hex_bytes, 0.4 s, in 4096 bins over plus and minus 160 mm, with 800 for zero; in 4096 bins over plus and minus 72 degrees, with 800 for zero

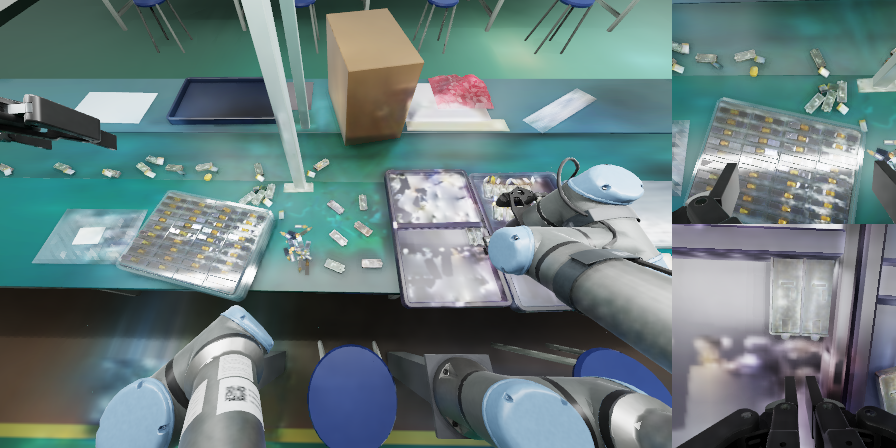R 442 595 215, 0 100 0, 100 0 8, 8. L -372 232 251, -2 88 48, 100 2 1, 88. Camera 640, 0 89 45, 100 0 0

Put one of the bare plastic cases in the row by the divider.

7AE8C07FF8008017C7E8A800800800800800800000
